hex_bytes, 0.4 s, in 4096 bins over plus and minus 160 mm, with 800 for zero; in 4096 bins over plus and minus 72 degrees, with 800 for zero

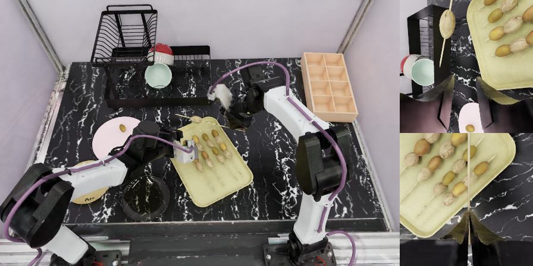R 93 826 540, -54 82 16, 27 -1 96, 2. L -92 830 513, 59 48 65, 7 77 -63, 30. Camera 956, -1 85 53, 100 1 0

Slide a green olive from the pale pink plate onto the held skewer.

800800800800800800FFF59F7F86C08266564BFA83
